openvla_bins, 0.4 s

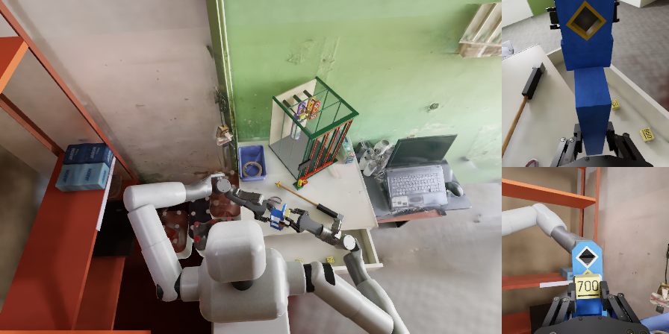R 152 186 1032, -87 -47 -17, 38 -84 40, 29. L 90 212 1144, 83 52 20, -41 82 -40, 30. Camera 1241, -1 -52 -85

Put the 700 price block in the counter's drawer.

136 130 125 128 128 128 0 128 128 128 128 128 128 0
